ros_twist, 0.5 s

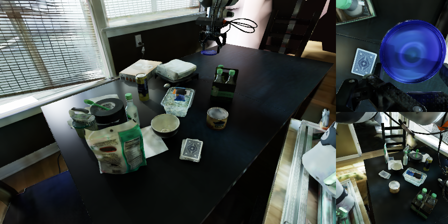R 587 -394 198, 1 3 -100, 100 5 1, 84. Camera 192 502 480, 51 -63 -59, -79 -61 -4

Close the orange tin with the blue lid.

twist: {linear: {x: -0.062, y: 0.098, z: 0.000}, angular: {x: 0.00, y: 0.01, z: 0.00}}
gripper: {position: 0.072}
